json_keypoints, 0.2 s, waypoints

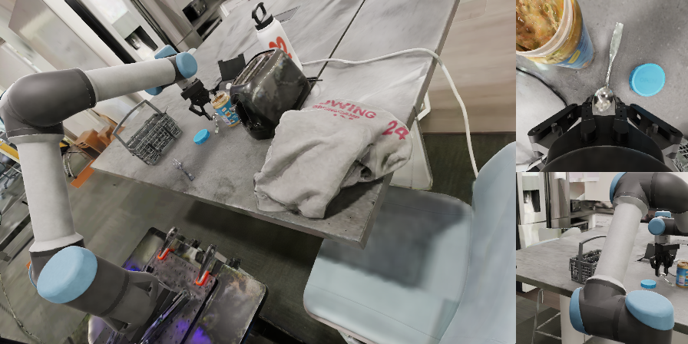R 701 252 40, -4 -6 -100, -82 57 0, 37. Camera 134 -720 501, 39 70 -60, 47 -71 -52
{"arm": {"points": [706.2, 258.5, 159.7, 724.7, 235.7, 39.9, 678.1, 268.1, 40.0]}}

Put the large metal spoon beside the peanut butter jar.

{"arm": {"points": [707.3, 259.5, 144.9, 710.4, 246.4, 25.3, 694.0, 257.9, 25.3]}}
